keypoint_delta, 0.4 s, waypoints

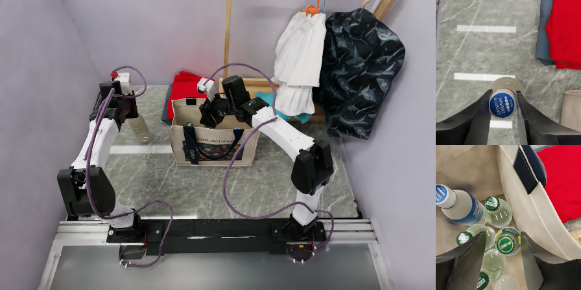R -41 734 558, -79 51 33, 39 1 92, 47. L -332 752 602, -6 60 80, 100 0 8, 30. Camera 961, 1 86 51, 100 -1 0

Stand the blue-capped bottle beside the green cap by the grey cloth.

R500500500502500504498500496 L500506500469498500530499504
